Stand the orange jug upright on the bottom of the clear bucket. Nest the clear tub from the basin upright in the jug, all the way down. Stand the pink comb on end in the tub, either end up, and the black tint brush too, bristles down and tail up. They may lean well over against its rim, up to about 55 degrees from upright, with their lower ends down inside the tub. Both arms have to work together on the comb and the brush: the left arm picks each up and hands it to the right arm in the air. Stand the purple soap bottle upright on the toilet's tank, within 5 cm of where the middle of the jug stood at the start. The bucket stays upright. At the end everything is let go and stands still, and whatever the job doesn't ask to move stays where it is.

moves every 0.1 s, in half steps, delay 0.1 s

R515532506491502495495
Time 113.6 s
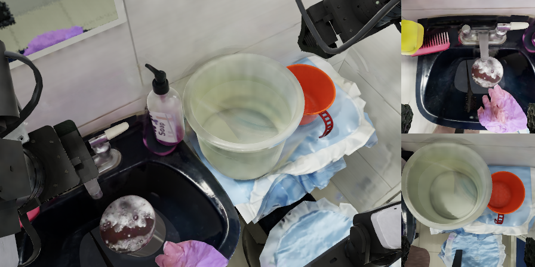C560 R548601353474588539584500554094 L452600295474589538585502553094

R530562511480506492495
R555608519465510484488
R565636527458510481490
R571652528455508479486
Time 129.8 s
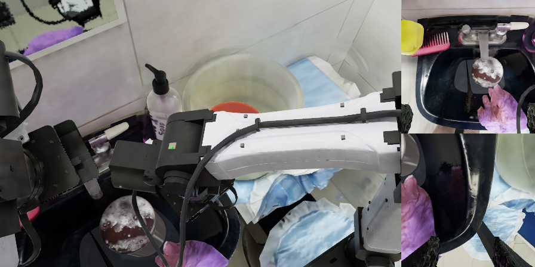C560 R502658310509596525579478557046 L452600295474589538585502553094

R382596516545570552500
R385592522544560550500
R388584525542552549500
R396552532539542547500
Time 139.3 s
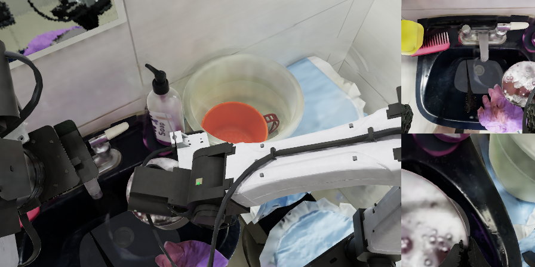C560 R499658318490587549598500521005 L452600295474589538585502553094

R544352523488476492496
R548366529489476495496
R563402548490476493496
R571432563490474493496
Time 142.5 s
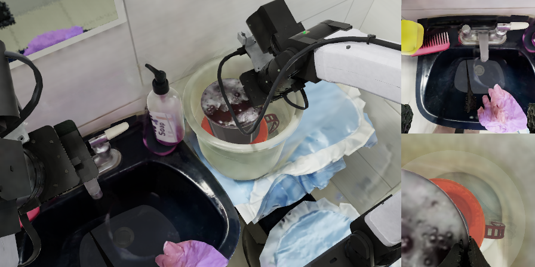C560 R529656365482592535590501545005 L452600295474589538585502553094

hold
R504520502507500499496
R504542502512502499496
R502560501512502499496
R502560505513504497496
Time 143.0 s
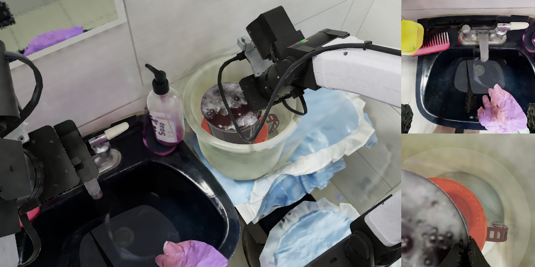C560 R529661364481591536589501545005 L452600295474589538585502553094

R498552517513504497496
R494548520513504497496
R497544519509504496496
R502544514506506492496
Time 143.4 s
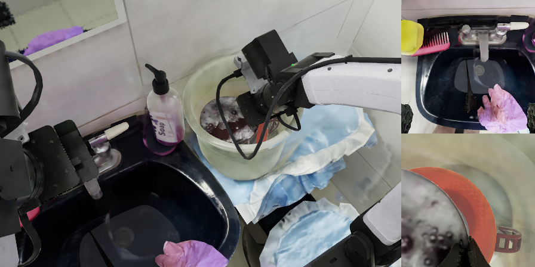C560 R529670363481591537589500546005 L452600295474589538585502553094

R505540512505506491496
R510538507504506493496
R512536504505506496496
R512536502505504498496
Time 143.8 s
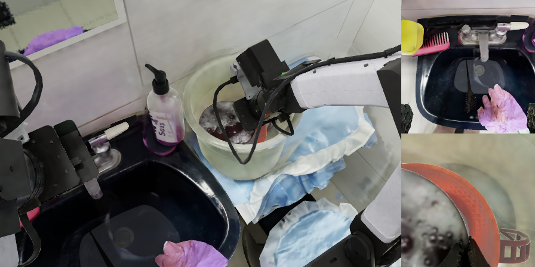C560 R528677365484591538589497546005 L452600295474589538585502553094

R511534501
R512534499502504501496
R510526498
R509520496
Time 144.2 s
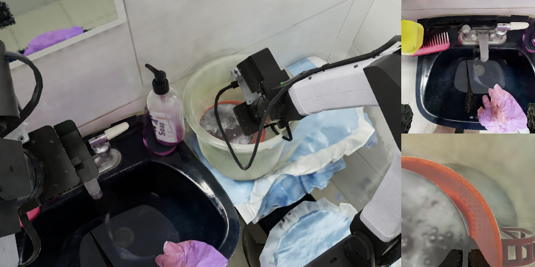C560 R529681366483590540589496545005 L452600295474589538585502553094

R510512494
R511512492
R511510492
R508510493
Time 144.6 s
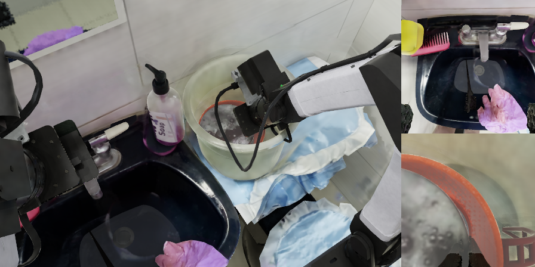C560 R529682366483590541589497545005 L452600295474589538585502553094

R508508493
R506508492
R506508492
R506508492
R506508492
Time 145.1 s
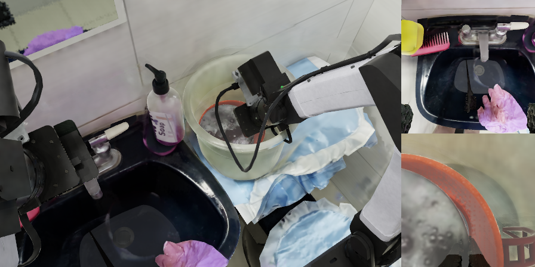C560 R529682366483589541590497544005 L452600295474589538585502553094

R506506492
R505506494
R505506494
R504506493
R504506493
R505506494
R505504494
R505504494
R505504494
R505504494
R505504494
R505504494
R505504496
R504502497
R504502497
R504502497
R502502496
R502502496
R504502497
R504502497
R504502497
R502502496
hold
R504502497500500500514
R504502497500500500509
R500500500500500500506
R495492511
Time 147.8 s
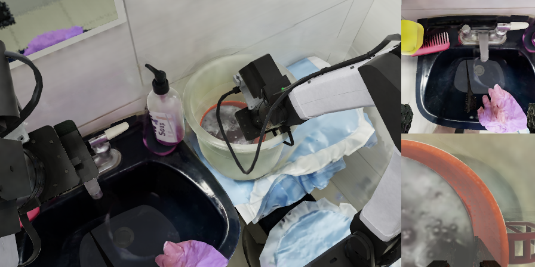C560 R530683364483591539589498545015 L452600295474589538585502553094

R495492511
R495492511
R495492511
R495468511
R495444511
R487406511
R479372514507500504500
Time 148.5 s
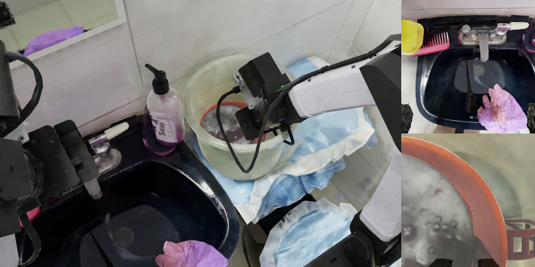C560 R530682363484592537589498545014 L452600295474589538585502553094

R475350514509500505500
R474338511512500504500
R465342493516492508509
R464354475519486512509
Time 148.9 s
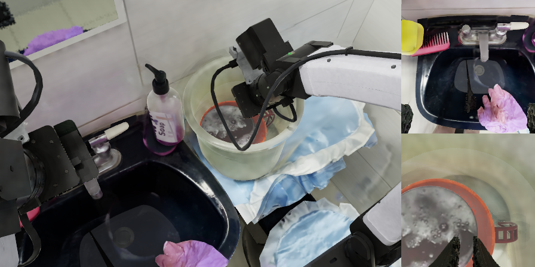C560 R525662365480590539589499546016 L452600295474589538585502553094

R455366461523480516520
R444368460527476521516
R424372459532474525527
R413374455533472528520
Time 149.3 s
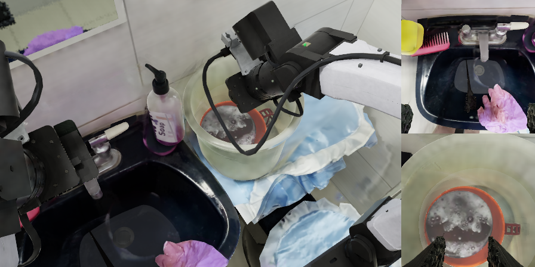C560 R519645358471586543583501556042 L452600295474589538585502553094

R399382455535472529529
R392386460535474532519
R397404478534482531510
R399414500533490533500
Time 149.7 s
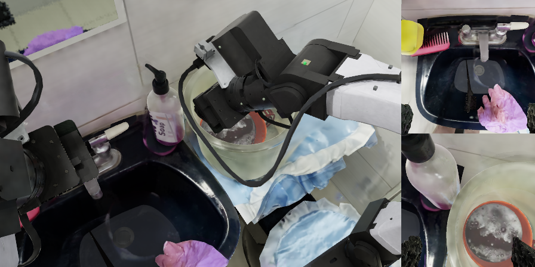C560 R505636347457580542571501571074 L452600295474589538585502553094

R418420519529498531500
R433428526524502528500
R451436529520506526500
R461438527517506524500
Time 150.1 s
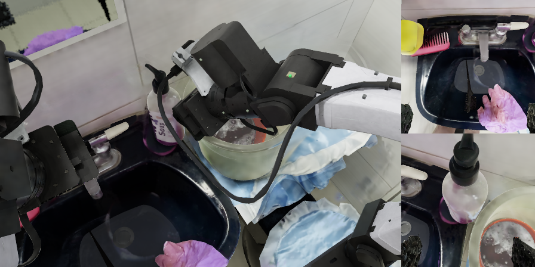C560 R497634344451575544566499575075 L452600295474589538585502553094

R467440526517506524500
R468442524516506522500
R470442523516506522500
R470444523514506521500
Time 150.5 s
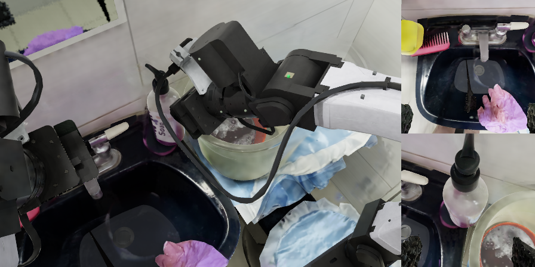C560 R496633345450574545566499575075 L452600295474589538585502553094

R474448520512506520500
R478460516510504516500
R486476509506502510500
R494488504504500506500
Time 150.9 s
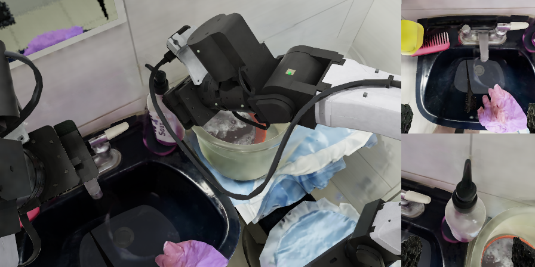C560 R493627347446568550568500573075 L452600295474589538585502553094

R497494501
hold
hold
hold
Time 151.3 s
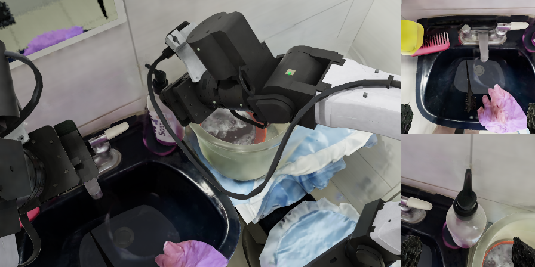C560 R492626348445566551568501573075 L452600295474589538585502553094

hold
hold
R503502499
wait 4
R485520512
R469538525
R456556538499500497494
R448568545499498497494
R454554541500498500492
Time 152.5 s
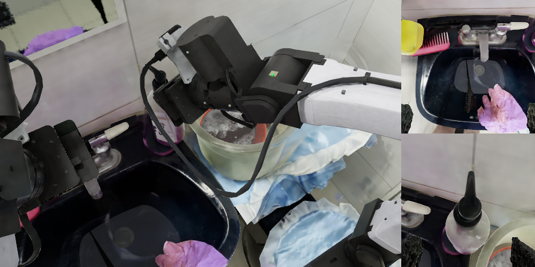C560 R488631351446567551568500573071 L452600295474589538585502553094

R457536539503498504495
R468512526504496505500
R477502519503496504500
R484494514
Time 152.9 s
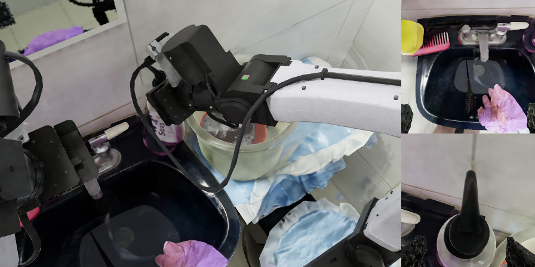C560 R484638355447567551569500572065 L452600295474589538585502553094

R486496511
R487502507
R490506506
R491504504
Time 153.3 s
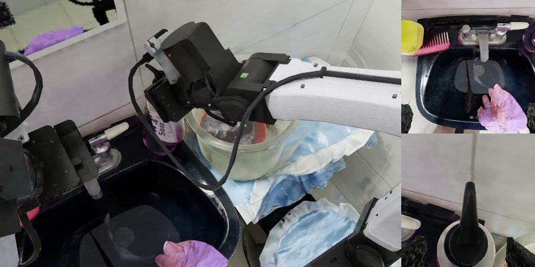C560 R483637356446566552569500572065 L452600295474589538585502553094

R494502504
R496500500
hold
hold
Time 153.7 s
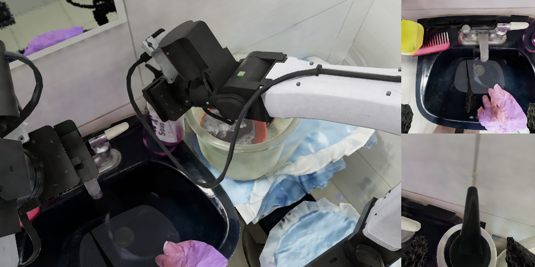C560 R482638356445566551568500573065 L452600295474589538585502553094

hold
hold
R502502501500500500460
R500502500500500500460
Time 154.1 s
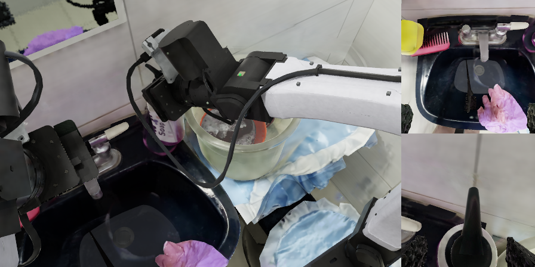C560 R482638356445566551568500573056 L452600295474589538585502553094

R502502501500500500460
R502502501500500500471
R500502500500500500471
R501502498500500500471
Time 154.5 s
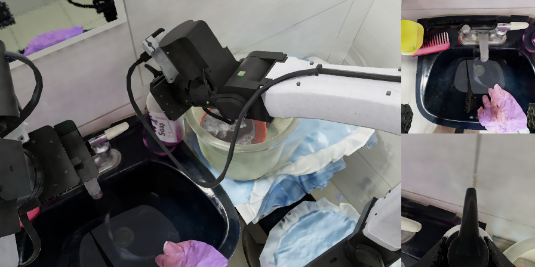C560 R482638356445566551568500573030 L452600295474589538585502553094

R495484497
R489468495
R482450491
R480436490
R486452488
R496478487
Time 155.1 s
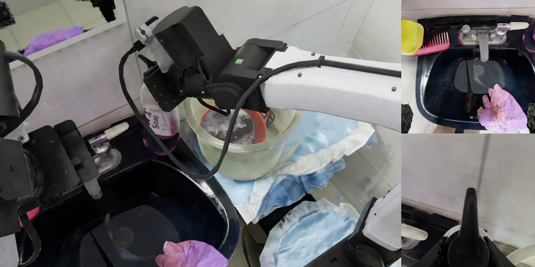C560 R479632357444565551567501574030 L452600295474589538585502553094

R505500489496504494490
R508504493496504494490
R505498494
R503492495
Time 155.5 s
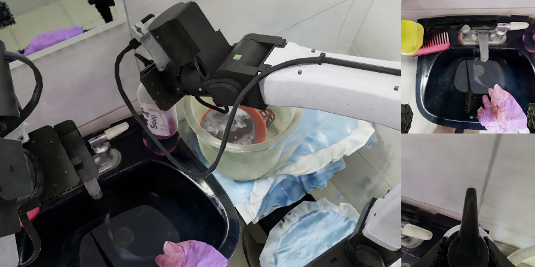C560 R479630356444566550567500575030 L452600295474589538585502553094

R502490496
R502488501
R503490504
R503492504
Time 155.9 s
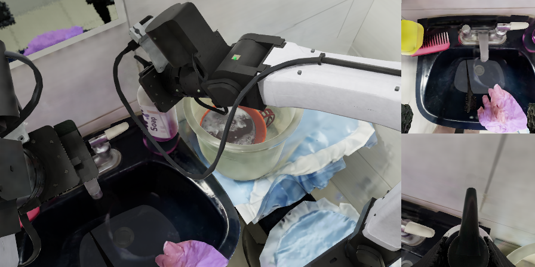C560 R478630355445567550567500574030 L452600295474589538585502553094

R504494502
hold
hold
hold
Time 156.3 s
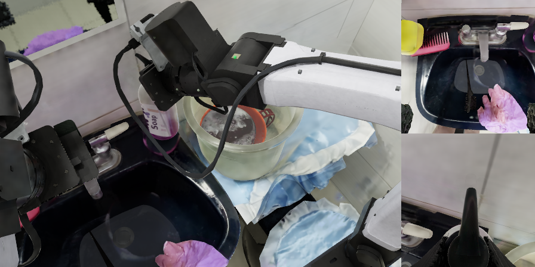C560 R479630356446567551568500573030 L452600295474589538585502553094

R503472490
R503448481
R508400468
R514364455
R552374473501508503490
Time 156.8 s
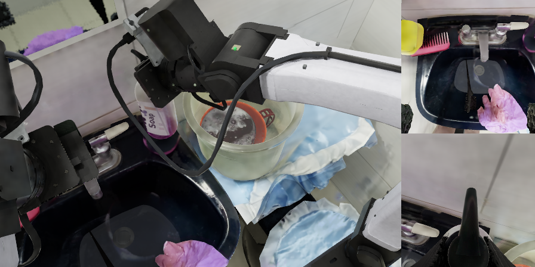C560 R478622353445567550567500574030 L452600295474589538585502553094

R589404494500514500490
R634466528496522494490
R658502556494526490490
R667518573496528491490
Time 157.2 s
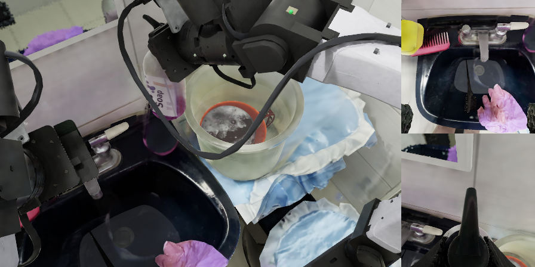C560 R489604353446563556573502569030 L452600295474589538585502553094

R660528565493520492490
R647528555494514495490
R638526551493510496490
R634524551495508497490
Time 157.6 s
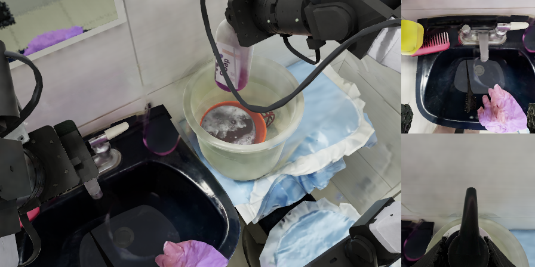C560 R518604368462564566587500550030 L452600295474589538585502553094

R629522551495506497490
R627522550496504498490
R625522551496502500490
R619524552496502500490
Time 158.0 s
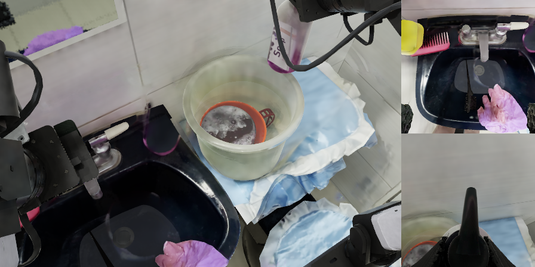C560 R545604380474565571594499535030 L452600295474589538585502553094

R612528558495502502490
R583550552496496503490
R559566544500494504490
R519604528504488505490
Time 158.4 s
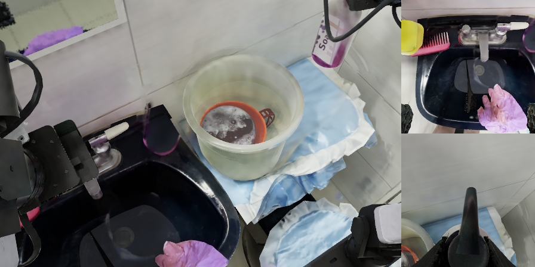C560 R566609387483568571597499524030 L452600295474589538585502553094

R494642520504486505490
R480664512506484505490
R478654516512486504490
R478626525518486505490
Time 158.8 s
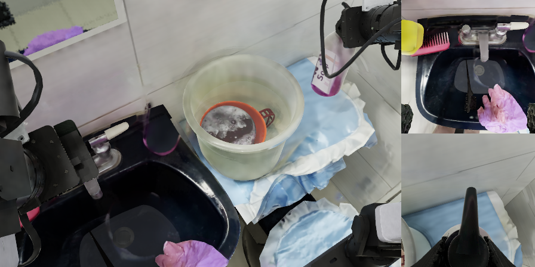C560 R571631387483572567597501523030 L452600295474589538585502553094

R476610528521486504490
R477580527521486504490
R477560522521488504490
R478540520520488506490
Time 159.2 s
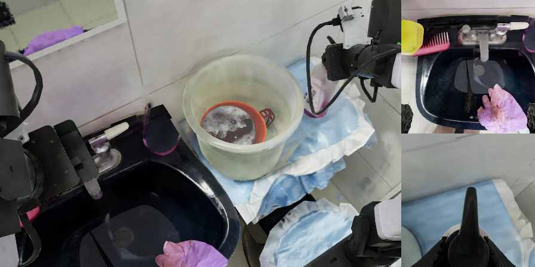C560 R570654387483572567597501524030 L452600295474589538585502553094

R481534515515488506490
R481532511511488505490
R482534504509488505490
R482528500506488505490
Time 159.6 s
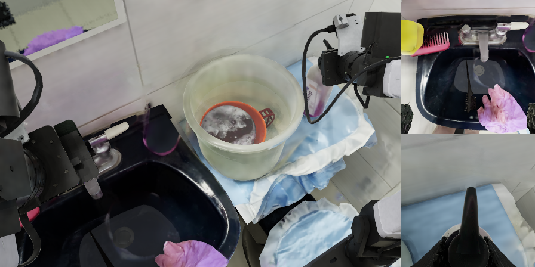C560 R570659389483568571597499524030 L452600295474589538585502553094

R482522495504488505490
R482514495504488506490
R480514494504488506490
R481516493502488505490
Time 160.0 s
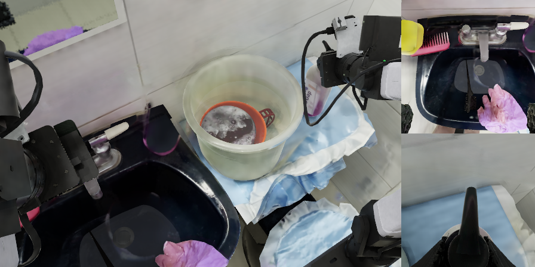C560 R570660390483567572597499524030 L452600295474589538585502553094

R482516491502490505490
R484516492500490504490
R488508496501492503490
R493500501
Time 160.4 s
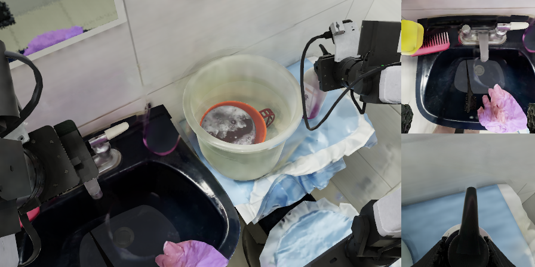C560 R568662389480567571596501526030 L452600295474589538585502553094

R497498501
hold
hold
R502502496
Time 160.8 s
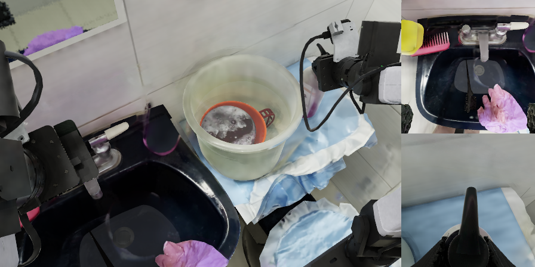C560 R567662389477566572596501529030 L452600295474589538585502553094

hold
R503502499500502500536 L498526499511484497500
R503500499500502500536 L494552499522468491500
R506476483500502500530 L490586497539446486500
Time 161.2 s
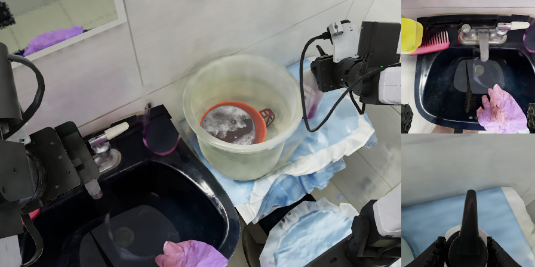C560 R567662390477565572596501529049 L452604294474589537584501555094

R511458461 L482588504557430486500
R510428438492502503500 L477588515569418488500
R505416421485502503500 L470582527576412488500
R480420409463506510500 L466580534579408487500
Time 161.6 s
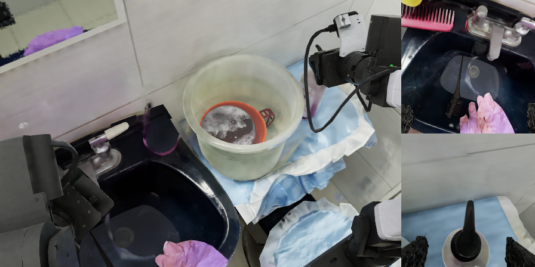C560 R568651387477561576596499529065 L452626288469586541562486577094

R452422405445510519500 L466578534581406488500
R429418398431516525500 L466576532582404486500
R418422384418522528500 L465574529583402487500
R419434368409528528500 L451574533585402488500
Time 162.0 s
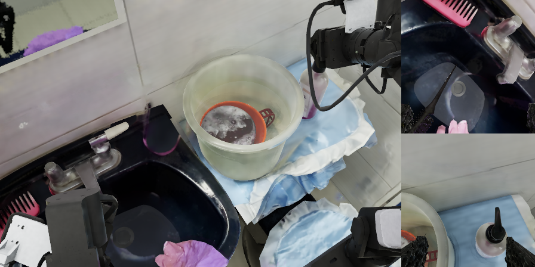C560 R558632379470568567595512530065 L451647288456577546525461589094

R425440362401534526500 L441574540585402488500
R423464361396536523500 L421568554582408488500
R420478362392536521500 L408560565579414491500
R415490364392536521490 L404534572574428496500
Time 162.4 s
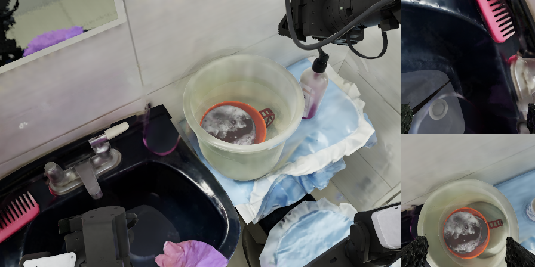C560 R542616369461579548592534520065 L446665290443570542488442581094

R410490368394534522490 L406512573572438501500
R403492374398534524488 L427490564559456503500
R398494380400532523493 L445476555547470504500
R413494394411530519493 L462466539535480507500
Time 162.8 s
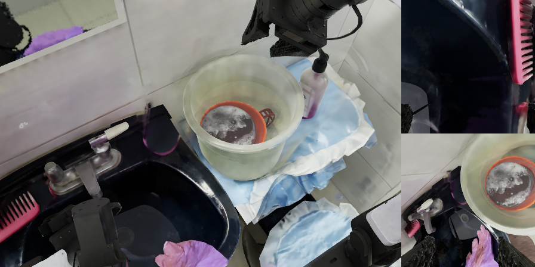C560 R521611354451586514586551491051 L434677297433564537462427557094

R427492411421526513500 L475472523523486507500
R457492431440522507500 L481482511512490506500
R477492445453516503500 L484488505509492505500
R495496457465512498500 L485490503504492505500
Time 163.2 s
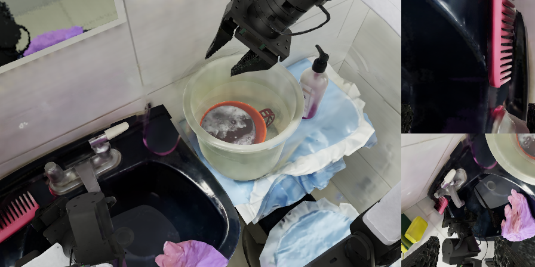C560 R507610345442581495578554469046 L432675301431559541460421547094

R504498466473508495500 L486490502504492505500
R507500470477506493500 L488492501503494504500
R508502471480504492500 L491494500
R511502470481502493500 L496498500
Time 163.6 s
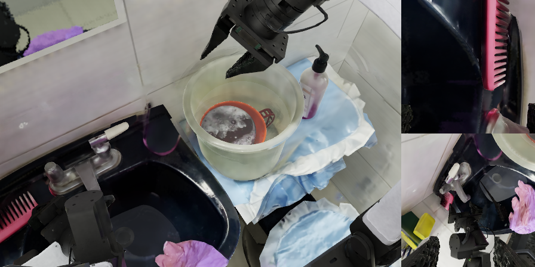C560 R506609344440580493576554464046 L431674302429558540460420545094

R511504470481502493500
R512504472483502494500
R512504477486502493500
R509504482489500495500
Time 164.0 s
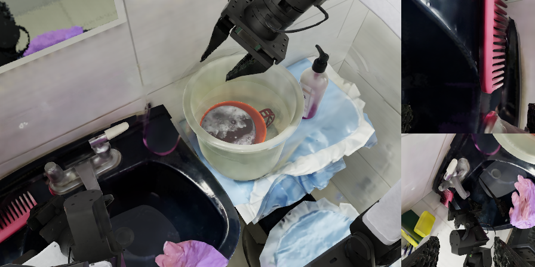C560 R506609342441580490576552461046 L430673301428557540460420544094

R508504488494500495500
R505502494
R504502497
hold
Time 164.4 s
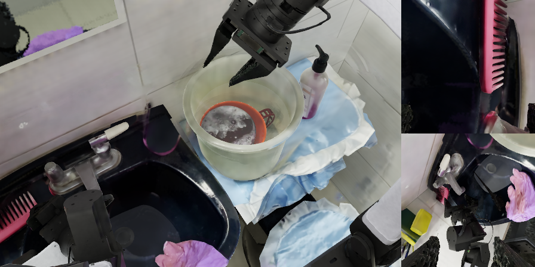C560 R507609340442581487577548459046 L430673301428557540460420544094

hold
hold
L484510510
L470518518
L460526525
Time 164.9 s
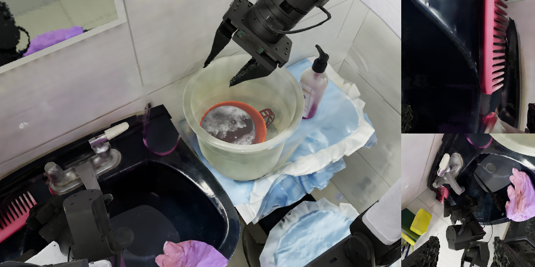C560 R507609340443581487577548459046 L429674302428557539460420544094

L465524529499506502500
L475520527502510501500
L482518527502510501500
L493510519502510501500
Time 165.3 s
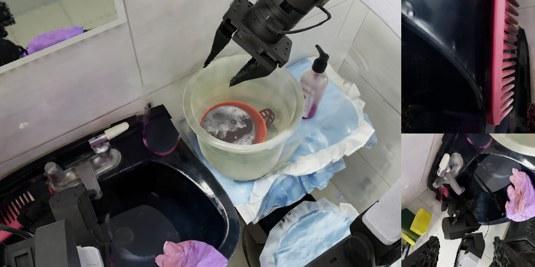C560 R507609340443581487577548459046 L423679304427558537459420544094

L499504515502508501500
L503498513502508501500
L504500509500506500500
L505502507500506500500
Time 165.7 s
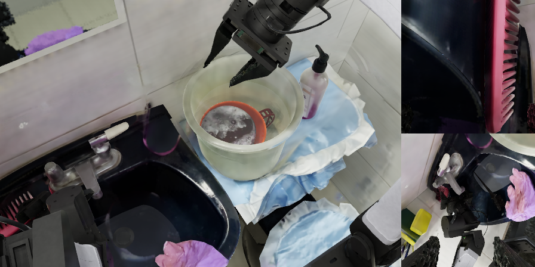C560 R507609340443581487577548459046 L421680306427557538460419543094

L504504505499506497500
L504504505499506497500
L505504503
hold
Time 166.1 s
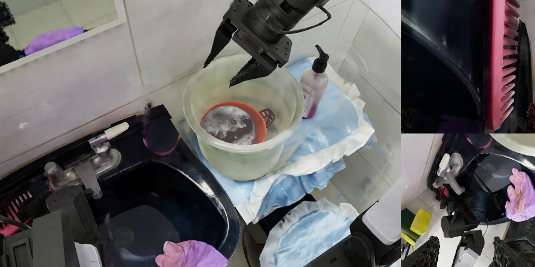C560 R507609340443581487577548459046 L422680306428557540461419544094

hold
hold
hold
hold
